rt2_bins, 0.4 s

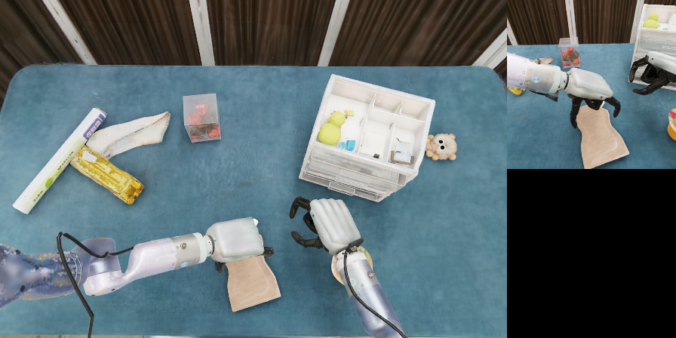R 397 -100 114, 1 82 -57, 97 12 20, 27, tips -22 99 115, -39 122 137, -37 82 86, -50 86 73, -62 84 60. L 322 4 60, -35 -11 -93, 30 -95 -1, 97, tips 8 75 137, 21 158 140, 25 85 86, 40 87 72, 54 84 62. Camera 232 -14 857, 36 0 -93, 4 -100 1

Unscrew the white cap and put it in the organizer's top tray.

0 128 128 128 128 128 128 196 128 128 128 128 128 128 128 128 128 128 128 128 128 128 128 125 140 136 110 163 167 0 128 128 128 128 128 128 128 128 128 128 128 128 128 128 128
